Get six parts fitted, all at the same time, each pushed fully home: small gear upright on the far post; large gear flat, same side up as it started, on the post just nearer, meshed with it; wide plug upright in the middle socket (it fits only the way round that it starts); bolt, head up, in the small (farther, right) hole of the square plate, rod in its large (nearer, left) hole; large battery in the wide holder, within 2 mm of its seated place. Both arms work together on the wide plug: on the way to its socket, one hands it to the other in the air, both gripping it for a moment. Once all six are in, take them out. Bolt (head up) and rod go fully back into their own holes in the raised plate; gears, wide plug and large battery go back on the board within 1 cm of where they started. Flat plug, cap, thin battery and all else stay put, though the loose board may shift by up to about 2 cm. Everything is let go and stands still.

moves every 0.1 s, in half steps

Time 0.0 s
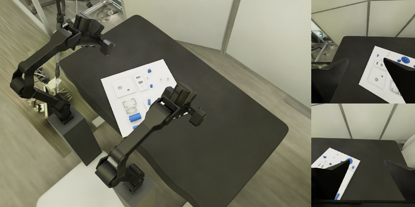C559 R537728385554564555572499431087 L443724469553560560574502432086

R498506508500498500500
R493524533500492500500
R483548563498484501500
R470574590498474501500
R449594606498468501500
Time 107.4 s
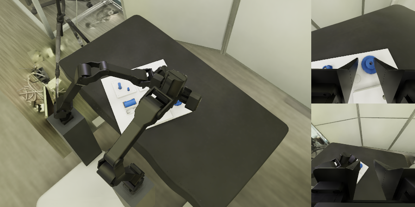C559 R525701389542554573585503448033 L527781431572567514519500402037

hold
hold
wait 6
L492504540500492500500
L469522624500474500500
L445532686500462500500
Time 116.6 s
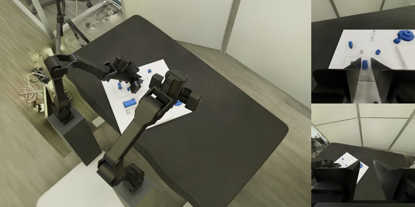C559 R525701389542554573585503448033 L480785457572562531539501408022

L494500502
hold
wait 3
L501512502
L503522501
L498524501498498501500
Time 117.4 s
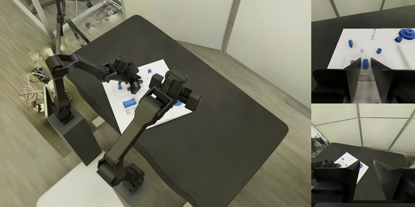C559 R525701389542554573585503448033 L480787457572562532539501408022

L500518500
L500516500
L500512500500500500477
L498504501500500500477
L500500500500500500490
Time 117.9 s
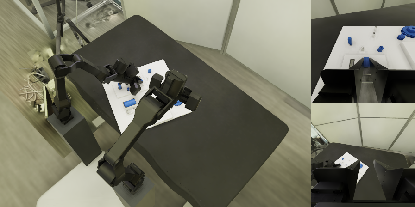C559 R525701389542554573585503448033 L480790457572562532540501408009

L500502500500500500491
L500500500500500500491
L499502498500500500491
L500498500
L498494501
L499490503
L498488501
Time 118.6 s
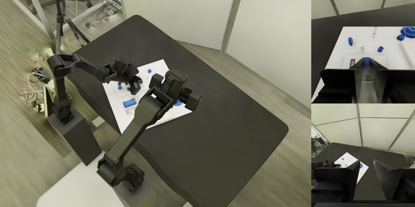C559 R525701389542554573585503448033 L480789457572562532540501408009

L501486502
L501486502
L500488500
L501488502
L516458485
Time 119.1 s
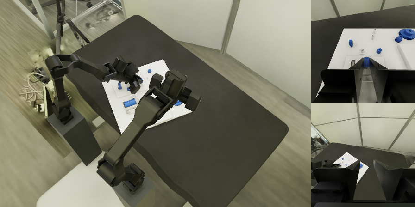C559 R525701389542554573585503448033 L480785456572562531539501408009

L532428465
L526444474
L508482495
L498500504
hold
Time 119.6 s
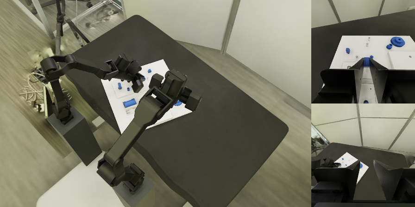C559 R525701389542554573585503448033 L484777453572562532540501408009

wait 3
L511502495
L542502480498498501491
L582502458
L615506432497496502491
L632512405
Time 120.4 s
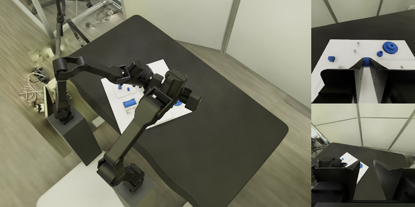C559 R525701389542554573585503448033 L502779442571563532540501409009

L632516379
L620520365499496498491
L598522367500496496491
L569520385
L539514428
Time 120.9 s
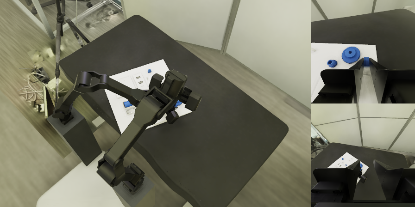C559 R525701389542554573585503448033 L526785411571563532542500409009

L516504473
L503502498
hold
hold
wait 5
L499508498
